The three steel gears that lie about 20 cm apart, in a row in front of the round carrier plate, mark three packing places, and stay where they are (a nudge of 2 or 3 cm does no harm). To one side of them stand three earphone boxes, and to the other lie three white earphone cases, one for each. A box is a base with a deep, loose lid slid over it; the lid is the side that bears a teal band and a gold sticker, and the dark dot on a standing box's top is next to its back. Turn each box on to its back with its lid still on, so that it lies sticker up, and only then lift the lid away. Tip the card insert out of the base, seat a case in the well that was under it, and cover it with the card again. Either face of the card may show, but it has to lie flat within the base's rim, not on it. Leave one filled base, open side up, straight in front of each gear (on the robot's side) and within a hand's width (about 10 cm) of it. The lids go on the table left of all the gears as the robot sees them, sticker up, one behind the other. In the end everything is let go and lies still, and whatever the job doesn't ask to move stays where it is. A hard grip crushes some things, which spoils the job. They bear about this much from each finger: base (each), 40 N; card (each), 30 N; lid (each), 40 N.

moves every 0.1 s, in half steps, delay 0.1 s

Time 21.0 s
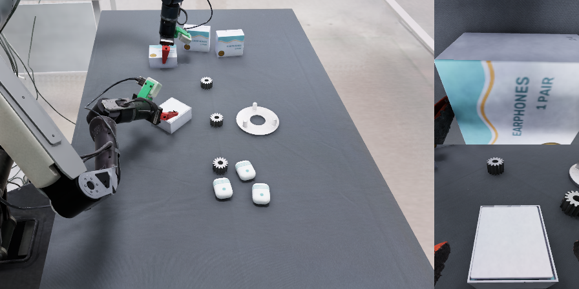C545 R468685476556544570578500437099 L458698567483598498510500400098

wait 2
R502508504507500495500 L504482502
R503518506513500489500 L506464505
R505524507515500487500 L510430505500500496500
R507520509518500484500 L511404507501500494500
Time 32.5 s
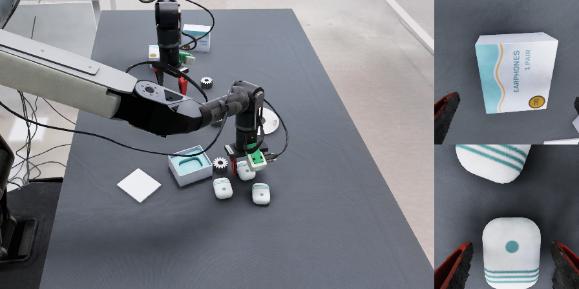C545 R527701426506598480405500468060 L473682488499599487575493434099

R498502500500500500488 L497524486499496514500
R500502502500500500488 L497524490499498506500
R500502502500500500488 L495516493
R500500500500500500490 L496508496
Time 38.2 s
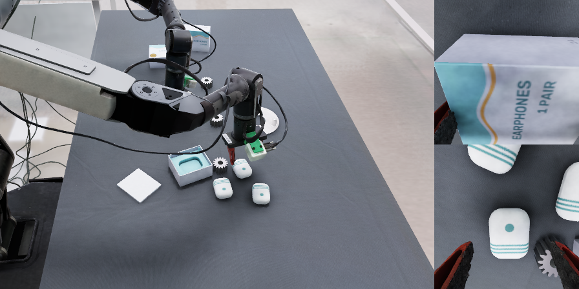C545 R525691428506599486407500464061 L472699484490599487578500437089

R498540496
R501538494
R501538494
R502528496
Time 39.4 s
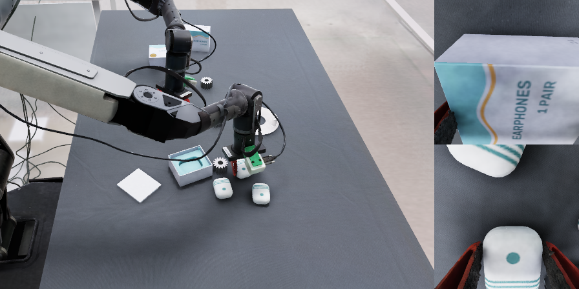C545 R525702427505599486407500463045 L472699484489599487578500437089

R500500500500500500494
R504482498500500498494 L504482500500500498500
R507462495500500498504 L506462501
R502432496 L508436503
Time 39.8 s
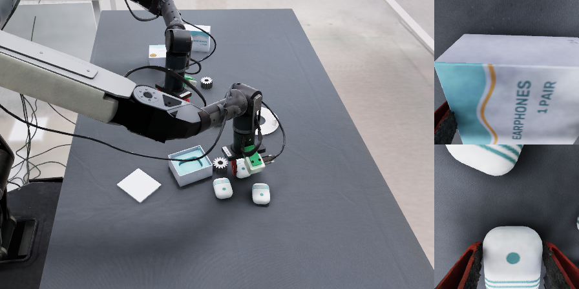C545 R525701427505599485407499463045 L471698484489598486578500437089

R505402490500498498500 L514418505
R489414489502474498500 L511424513
R475436487502452498500 L506436521
R447464485502426500500 L482462558500512496500
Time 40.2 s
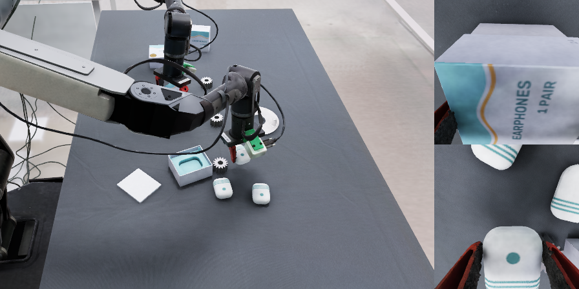C545 R522686428507599488415500447045 L471683484488598486577500436089

R431480483504410500500 L466480595499526494500
R420488480504402498500 L452494634499536494500
R416492473502398498500 L445500649499540492500
R411498467498398498500 L438502655501538492500
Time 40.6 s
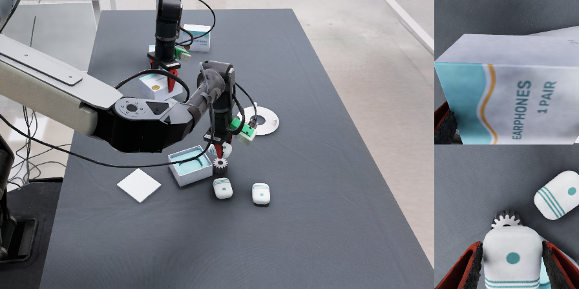C545 R506683428513599498473501404045 L461680503488598486556495417089

R409502465498398498500 L434504654501534494500
R422506474498416498500 L434508652502530496500
R438508480498434498500 L434512650504526498500
R466514499500462498500 L433516648506522501500
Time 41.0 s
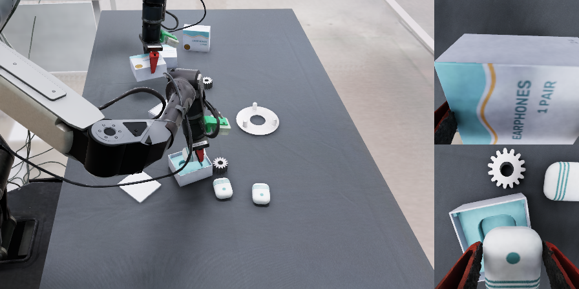C545 R493684425513599504531500405045 L450681526488599489534494406089

R482518514500484500500 L431518648506518501500
R496516518 L431522646508516503500
R500514520 L429526642510516505500
R503508512 L447540603508512505500
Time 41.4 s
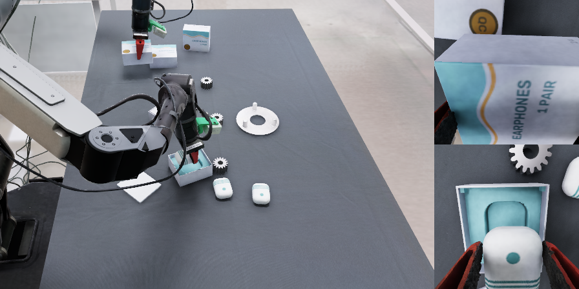C545 R489687427513599506542500409045 L435686556484599495515498401089

R501502506 L465554567504506504500
L487558531502504500500
L498554516
L503536508
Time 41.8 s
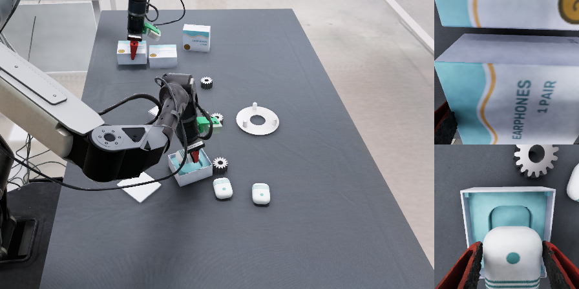C545 R489687428513599506543500410045 L431695564482598498511500401089

L506522503
L506508503500500496514
L506504505502500496512
L504502504502500498508
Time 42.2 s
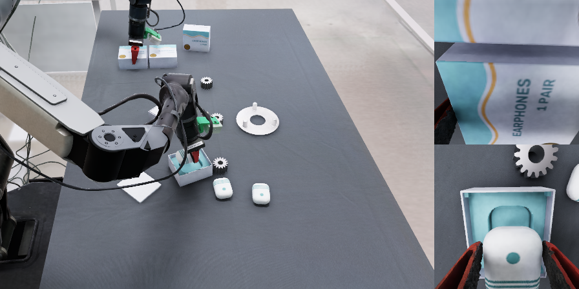C545 R489687428513599506543500410045 L431698564482598497511499401095

L502500504
hold
L502500504
hold
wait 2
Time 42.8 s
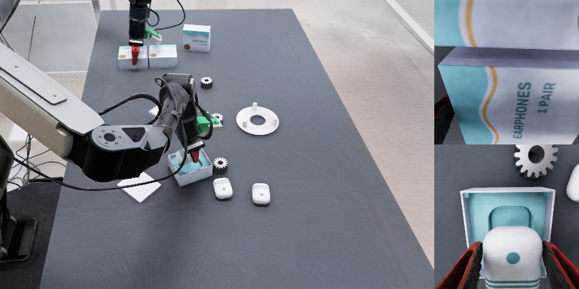C545 R489687428513599506543500410045 L432699564483599498511500401099

hold
R502510502
R506520505
R509530507
R507538507
R504534504
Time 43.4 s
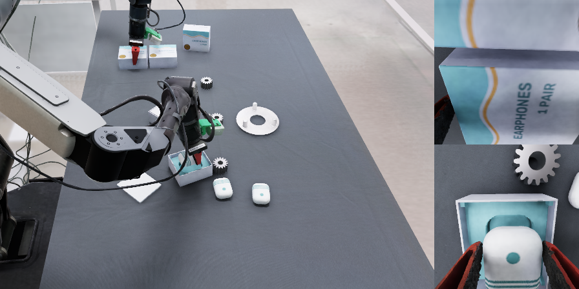C545 R492692429514599506543499410045 L432699564483599498511500401099

R502526502502498500500
R500514502502498500514
R500506498500500500506
hold
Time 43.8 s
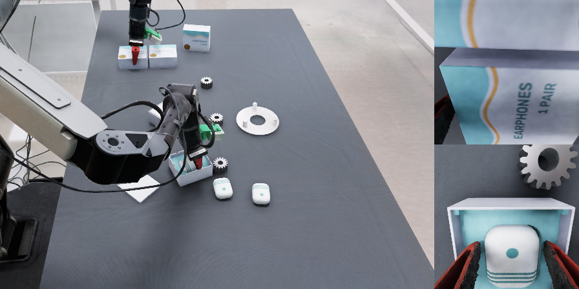C545 R491695429513599507544500410051 L432699564483599498511500401099

hold
hold
hold
R502484498 L504484500500500498500
R504468498 L508468501
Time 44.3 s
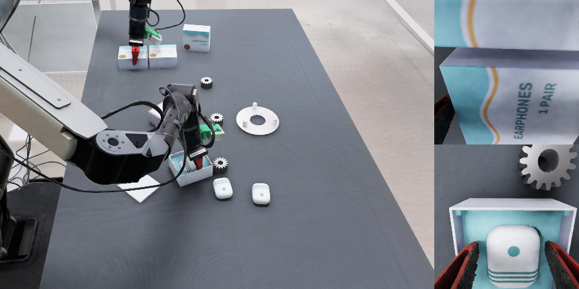C545 R491695429514599507544500410051 L431698564483599498511500401099

R496454504502498498500 L510442499
R483450512504494496500 L510424497
R458468540514480481500 L522436486495520493500
R441486564524466466500 L533454475489538493500
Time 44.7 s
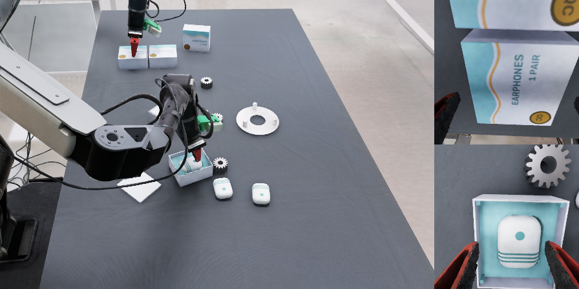C545 R490686433520597511549500413051 L433687564484599498506499400099

R416498592536460457540 L548464459481566492500
R405506603543462454540 L564466444473586489500
R400506610547468456535 L575468439471594487500
R400506612548476463515 L575468437471596485500
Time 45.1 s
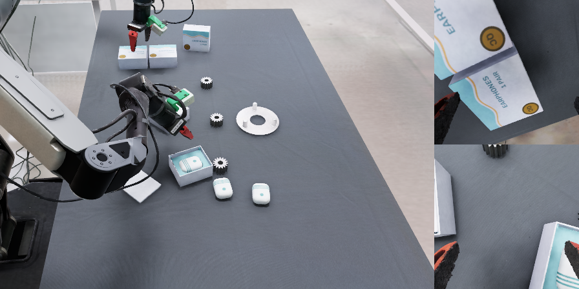C545 R480683451544580540568499427089 L440682557486599491458486410099

R411504608546482466505 L577466435474596483500
R417500608543484470500 L577466433472596481500
R444508579528490481500 L577464433472598479500
R471518551515496491500 L577464433472598477500
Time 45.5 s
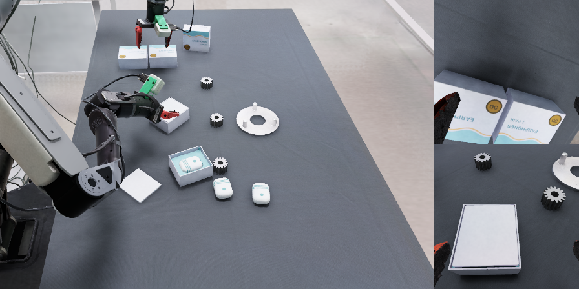C545 R466681473556548568577500436099 L456676544487597480406481473099

R495520528506498497500 L573466437472590475500
R502516516 L567468438474582475500
R503510508 L547476456482560482500
R500504504 L533482469487542489500
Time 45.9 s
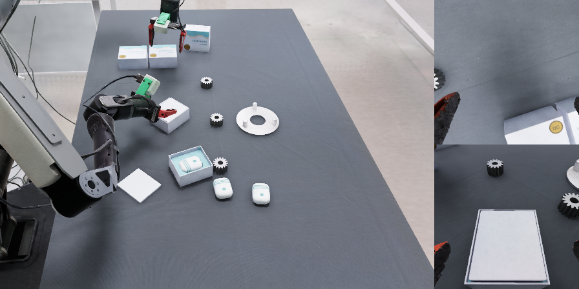C545 R467683476557545569577499437099 L466671535487595471404495528099

L518490484492520495500
L509492493
L505494494
L504494496
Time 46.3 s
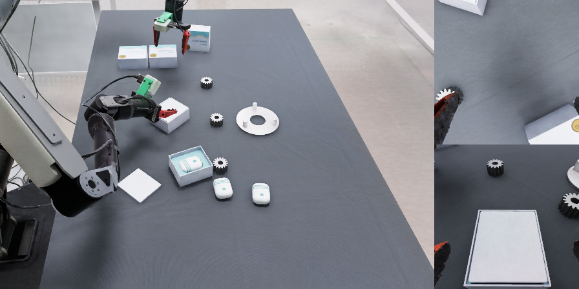C545 R467684476557545569577500437099 L469670532486594469408500540099

L504494496
L504494496
L502496496
hold
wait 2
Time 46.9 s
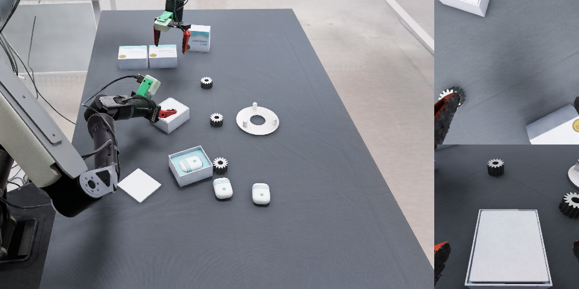C545 R467684476557545569577500437099 L469670532486594469408500540099

hold
R500510504507502495500
R497520506513502489500
R495526508517502488500
R499520510522502484500
R505524515513500489500
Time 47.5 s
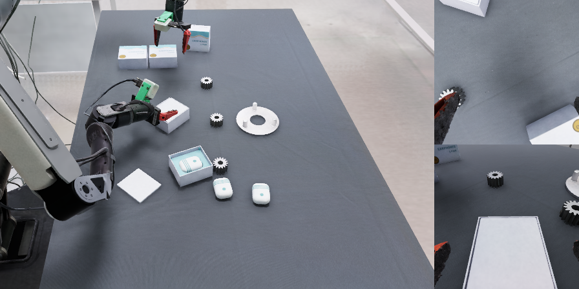C545 R468685478561531573576500435099 L469670532486594469408500540099

R508532517502500496500
R512532519
R512530521
R512534519
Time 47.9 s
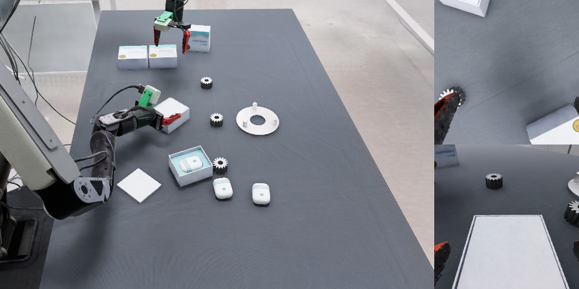C545 R470691481563526573576499435099 L469670532486594469408500540099

R512534519
R509524515
R503514510
R501506506502500500494
